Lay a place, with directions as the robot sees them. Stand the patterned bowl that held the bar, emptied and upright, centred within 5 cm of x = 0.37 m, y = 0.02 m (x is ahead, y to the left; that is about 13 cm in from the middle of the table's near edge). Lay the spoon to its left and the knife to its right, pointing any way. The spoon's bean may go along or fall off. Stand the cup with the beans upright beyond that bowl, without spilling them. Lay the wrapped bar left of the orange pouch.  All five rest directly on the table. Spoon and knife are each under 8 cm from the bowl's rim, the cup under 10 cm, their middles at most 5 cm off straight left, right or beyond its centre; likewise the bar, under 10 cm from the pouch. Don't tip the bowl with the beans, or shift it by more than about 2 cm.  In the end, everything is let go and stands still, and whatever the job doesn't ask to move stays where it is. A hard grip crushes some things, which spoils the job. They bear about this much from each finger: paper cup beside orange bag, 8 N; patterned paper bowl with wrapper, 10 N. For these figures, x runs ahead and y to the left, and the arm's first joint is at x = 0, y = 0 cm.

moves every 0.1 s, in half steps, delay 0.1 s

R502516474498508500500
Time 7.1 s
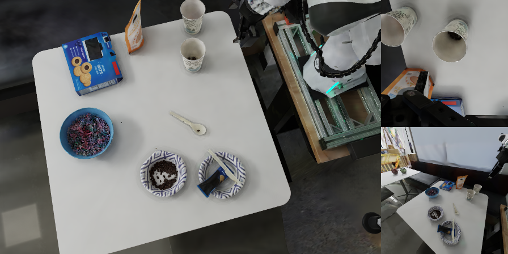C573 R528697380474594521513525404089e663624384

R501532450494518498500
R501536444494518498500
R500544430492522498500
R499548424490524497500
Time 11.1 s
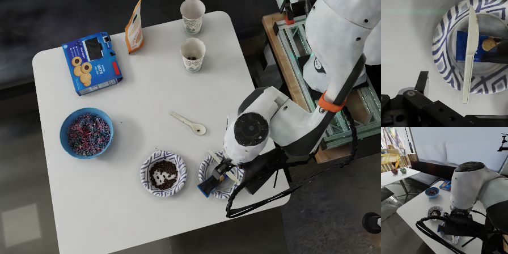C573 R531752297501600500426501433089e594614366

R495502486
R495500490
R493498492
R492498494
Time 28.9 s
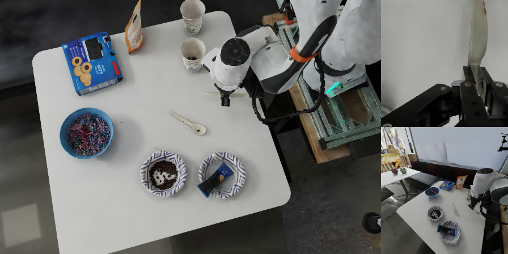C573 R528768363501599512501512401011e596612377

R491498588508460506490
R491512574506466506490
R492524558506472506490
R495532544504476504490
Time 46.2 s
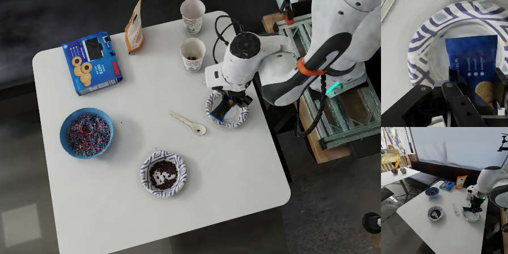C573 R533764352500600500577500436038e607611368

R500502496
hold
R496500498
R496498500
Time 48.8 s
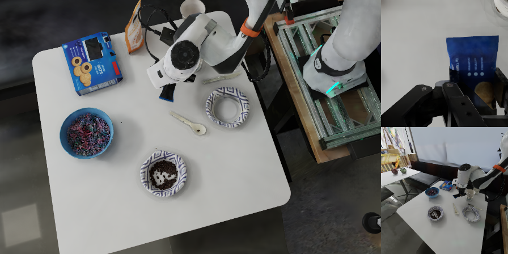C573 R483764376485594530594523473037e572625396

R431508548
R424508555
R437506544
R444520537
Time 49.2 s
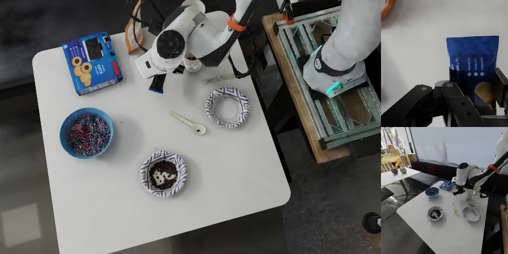C573 R474765384485594530594523474037e568629400

R452530527
R458534523
R463534520
R465528514
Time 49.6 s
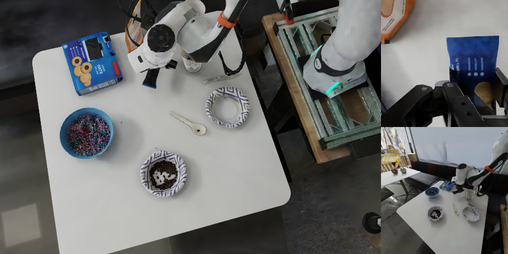C573 R469770390486594530594523473037e563634403

R472522506
R478518499e480516493
R484516495e485512489
R486514493
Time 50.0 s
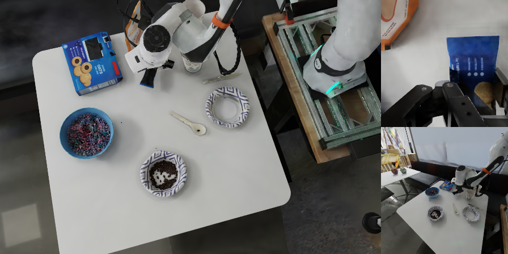C573 R467774392487594530594522474037e560637404

R486514493
R486514493
R486510495500498506490
R484504493500498506490
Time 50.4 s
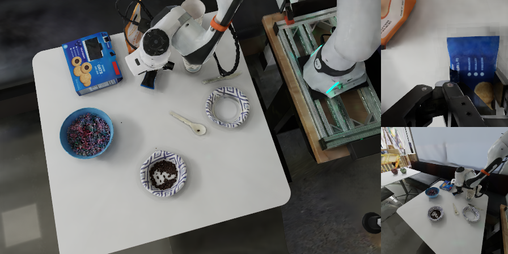C573 R467777392487594531594521475037e559639404

R484500493500500506490
R485496491500500506490
R487496491502500506490
R489496491502498506490
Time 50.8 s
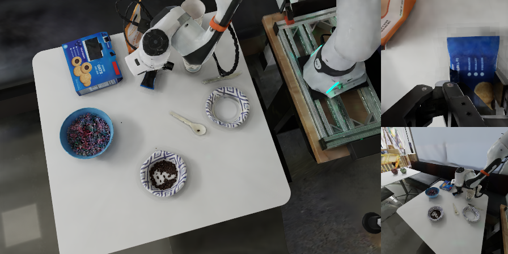C573 R466777392487594531594521475036e558639404

R491496491500500506518
R494498496500502504518
R498500500500502504518
R500500502500502502511
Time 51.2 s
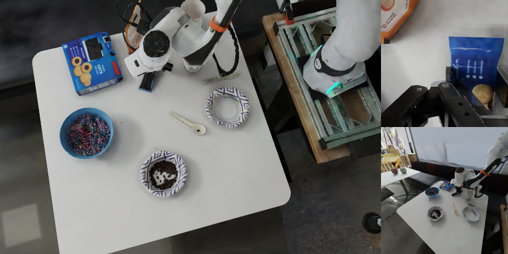C573 R465777391484594531594524475052e558639404

hold
hold
hold
hold
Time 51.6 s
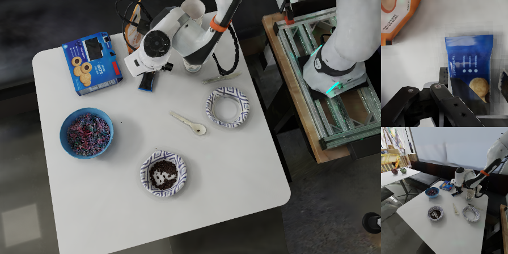C573 R465777391484594531594524475054e559639404

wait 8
R504474496500492498500
R504448492498486496500
R509426481496470492500
R518412471495460488500
R527420456495452486492
R534436442495448484492
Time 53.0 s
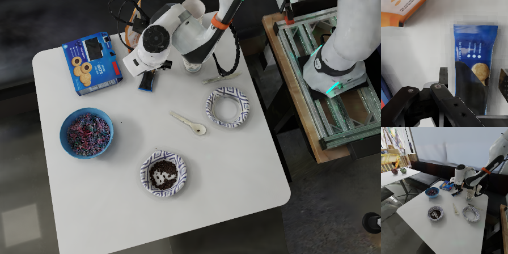C573 R464770387483595527597522487053e561636404

R542458428495446482494
R547474421493446482500
R553484421493446482500
R555488425493446482500
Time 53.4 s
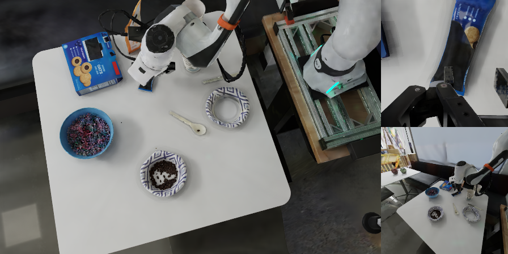C573 R469765374484597519598514515046e565632403

R558488429493446484500
R560488430493446484500e525478491
R562488430493446484500e525478491
R564486432493446486500
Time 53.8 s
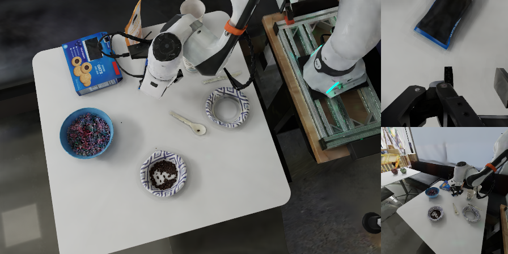C573 R476766362487598512592507539046e566631403

R564484432493446486500
R566484434493446486500
R566486436493446486500
R566488436493446486500
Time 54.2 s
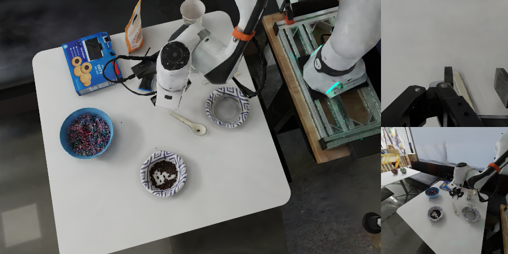C573 R485766351491599506579503562046e567631402

R566500436493446484500
R564512438493448484500
R549512455495462486500
R534528468495472488500e482518505
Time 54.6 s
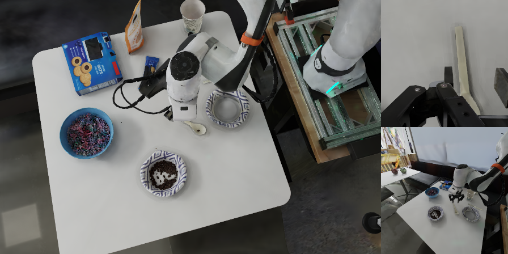C573 R494767341496600502562501578046e566631402

R519536479496480492500
R511540485496484494500
R503540486496486496500
R497532488496488498500
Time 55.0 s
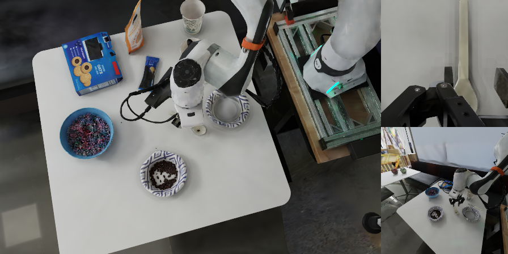C573 R499773339500600501557499582046e564633403

R491528491496490500500
R484522493498492500500
R482518495498494502500
R480518493498494502500
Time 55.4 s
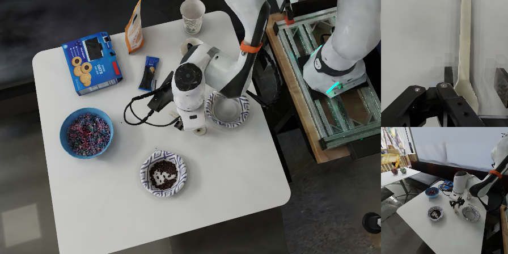C573 R500777339501600501556499583046e561636403

R480518493
R482516493
R482510493
R482504493
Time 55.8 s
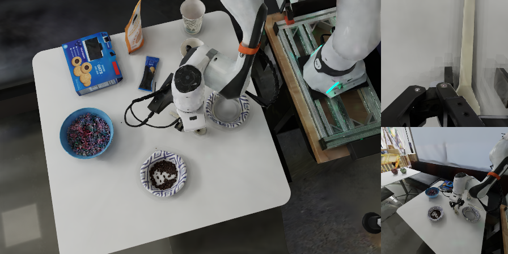C573 R500779339501600500554499584046e560637403

R480500493
R480498495
R484498495
R490500497
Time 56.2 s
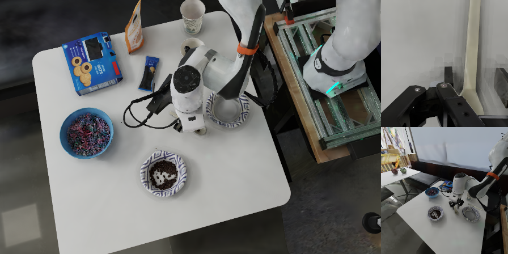C573 R498780338500600500554500584046e559638403

hold
hold
hold
hold
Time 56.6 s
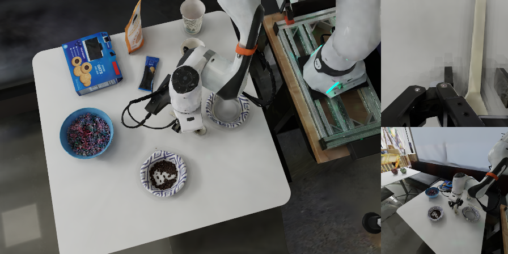C573 R497780338500600499554500584046e559638403

hold
hold
R502500502500500500460
R502500502500500500460
R502500502500500500460
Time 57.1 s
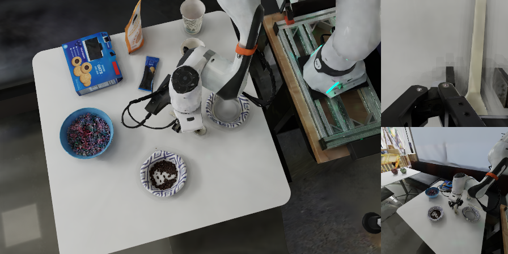C573 R497780338500600499554500584038e559639403

R502498502500500500467
R502498500500500500477
R502498500500500500487
R502498500500500500490
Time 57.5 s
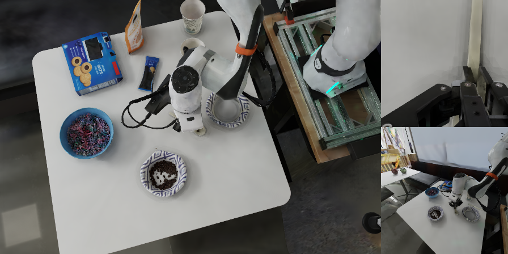C573 R497780338500600499554500584011e559639403

R502498500500500500490
R502498500500500500490
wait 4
R502472502
R502444502
R502422502
R507412508
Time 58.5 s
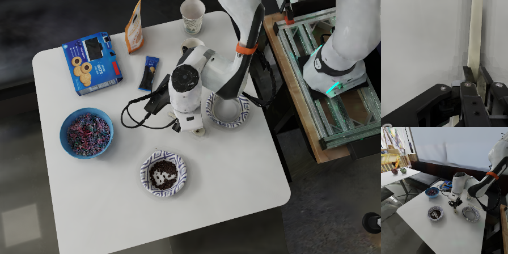C573 R496777337499600498553502584011e560637403

R511434513
R515458515506500496490
R517480513506502496490
R515490509
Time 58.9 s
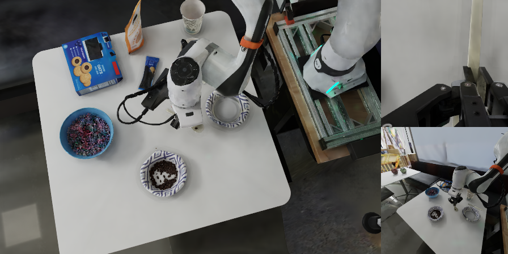C573 R496768337498600499553502585011e565633403

R514492507
R512492507
R508492506
R504492506
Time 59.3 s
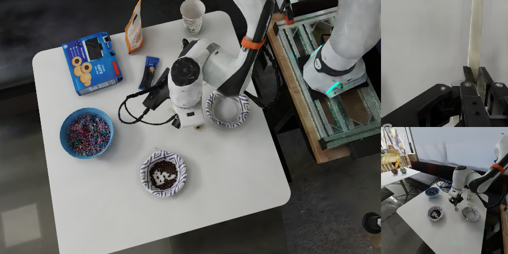C573 R497768337500600500554501584011e565632403

R502494504
hold
hold
hold
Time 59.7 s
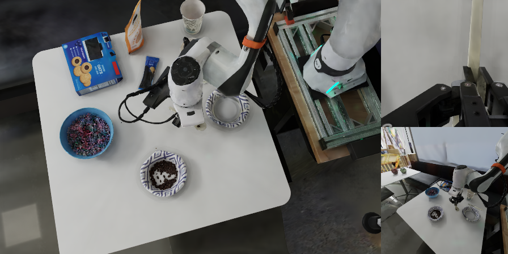C573 R498767338500600501554500584011e566631402

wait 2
R502492496498510500490
R504480496498522500490
R510468495498536500490
R514458495502548502490
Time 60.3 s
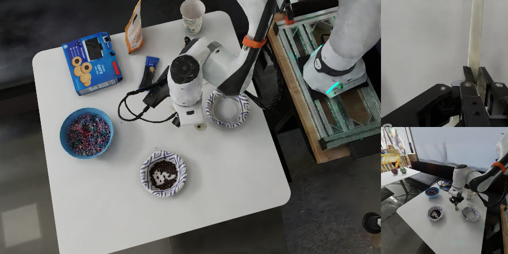C573 R498765337501600498560500580011e568629402

R522456493504554502490
R529458492504558502490
R535464492506560502490
R537470492506560504490
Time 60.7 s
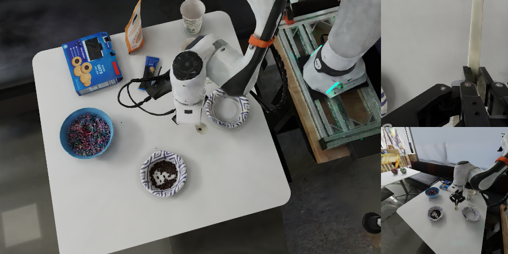C573 R501760336502600498576500565011e572625400

R539478490506560504490
R541484486504560506490
R543488485504560506490
R543490483502560506490
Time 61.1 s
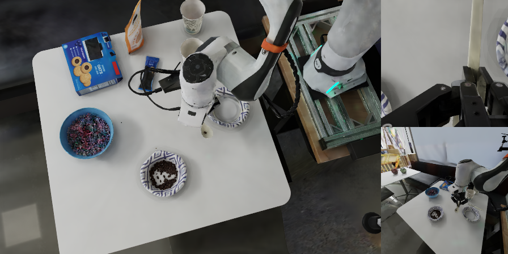C573 R510757333504600499592497539011e580620393

R541492482502560508490
R539492482504560508490e562468430
R539494482504560508490e565470426
R537494482505560508490
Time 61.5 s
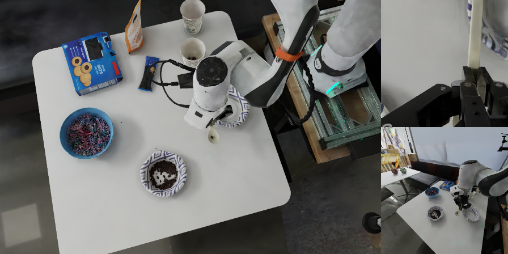C573 R518757330505600498599495511011e587616386

R535494482505560510490
R533496482505560510490
R533498484505560510490
R531502486507558510490
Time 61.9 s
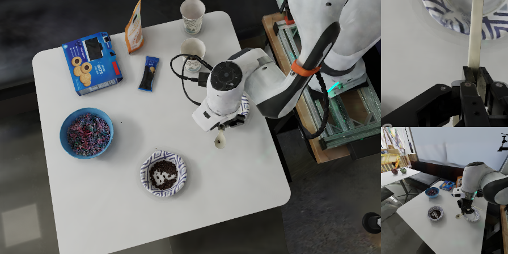C573 R527758326506600496598493482011e596613375

R527502486509556513490
R525500480509556513490
R528502474507556512490
R528504470505558510490
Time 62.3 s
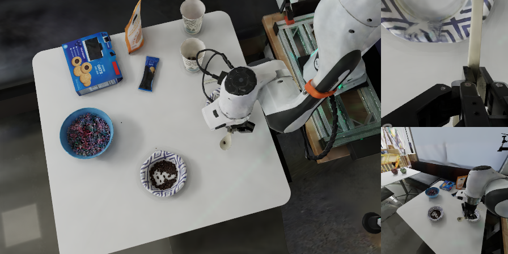C573 R534760325504600499589496455011e606612363

R528524470503556510490
R528542468502552508490
R518536471500538506490e477506487
R504538474496526504490
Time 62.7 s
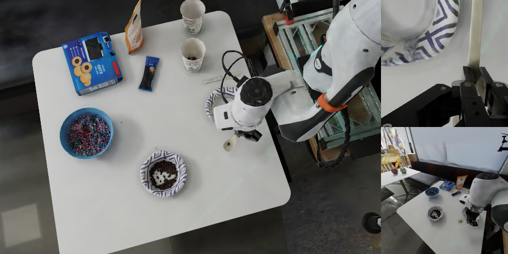C573 R541766324502600503576500435011e609614356

R492536471494516504490
R484536471494510506490
R478532473496504508490
R472522468498500508490
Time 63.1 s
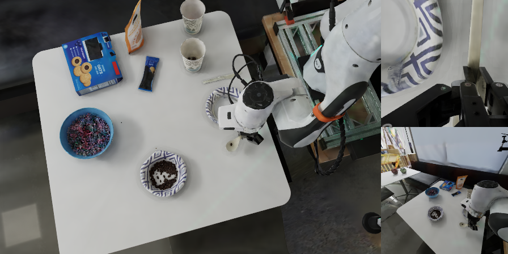C573 R544773325504600501570498429011e606616350

R468512464498498508490
R467506458496496508490
R465502454494496508490
R465500454492496507490
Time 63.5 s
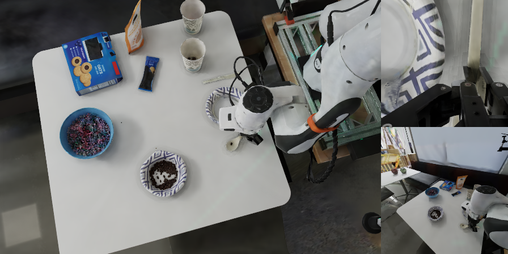C573 R545778326504600503570500428011e605619344

R465498454492496507490
R465498454491496509490
R465492454492496507490
R467490456494496508490
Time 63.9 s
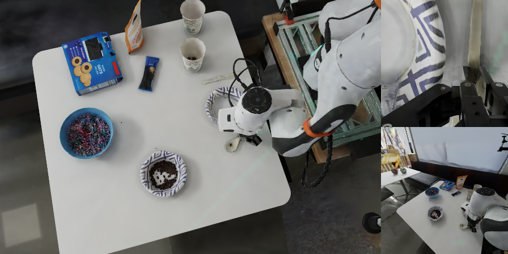C573 R544780326503600502570499428011e604621342

R471490458496496508490
R473490458496496508490
R473490458496496508519
R473490458496496508520
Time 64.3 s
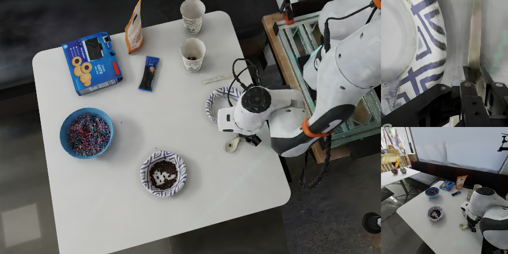C573 R544780325503600502570499428011e604621341

R473490458496496508519
R469486458496496508510
R470484460494498506500
R480486471494498504500
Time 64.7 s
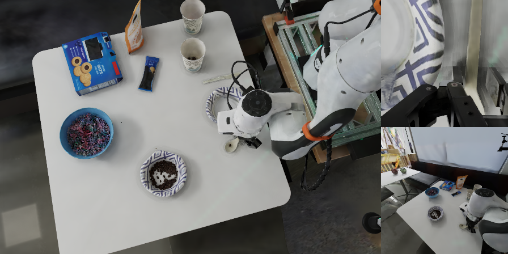C573 R541780322501600502571500429030e604622340

R489490485
R498494496
R502496500
R504496502
